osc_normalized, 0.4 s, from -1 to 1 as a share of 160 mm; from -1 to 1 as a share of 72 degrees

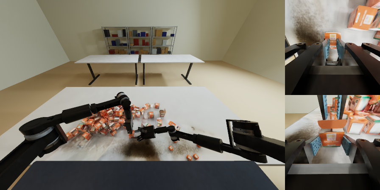R 449 90 22, 4 92 -40, 100 -4 0, 47. L 452 103 80, -1 0 -100, 100 -3 -1, 18. Base. Camera 108 1 772, 78 0 -63, 0 -100 0

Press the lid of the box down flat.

[0.000, 0.000, 0.000, 0.000, 0.000, 0.000, -0.08, -0.006, -0.011, -0.034, 0.001, 0.000, 0.002, 0.58, 0.000, 0.000, 0.000]
